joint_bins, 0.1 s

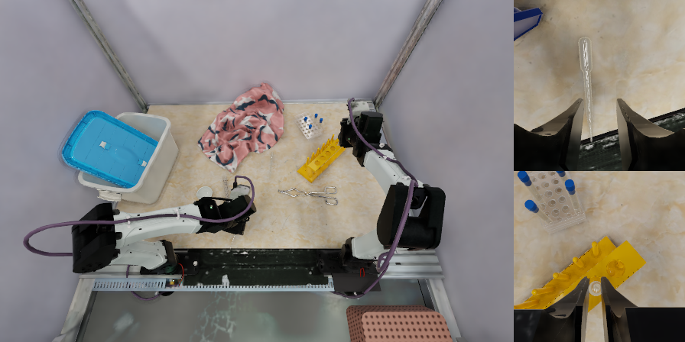R joints -4 87 56 -1 -8 -5, 436 -327 145, 84 6 -54, 7 -100 0, 11. L joints -67 78 43 -34 -15 -47, 123 69 45, 36 -21 -91, -31 -95 10, 31. Camera -107 -23 859, 48 3 -87, 0 -100 -3

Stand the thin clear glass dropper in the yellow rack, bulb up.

128 130 129 127 128 128 0 128 128 128 128 128 128 92
